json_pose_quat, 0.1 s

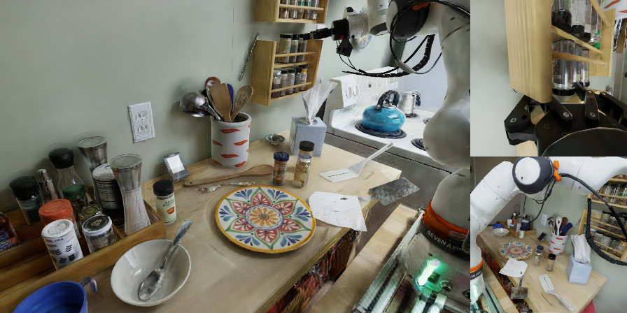R 672 -382 431, 74 64 -23, -65 76 2, 64. Camera 24 616 467, 64 -62 -46, -69 -73 3
{"arm": {"position": [0.672, -0.382, 0.431], "rotation": [0.581, -0.268, 0.736, 0.222], "gripper": 0.064}}

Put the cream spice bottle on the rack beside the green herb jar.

{"arm": {"position": [0.670, -0.382, 0.435], "rotation": [0.582, -0.268, 0.734, 0.224]}}
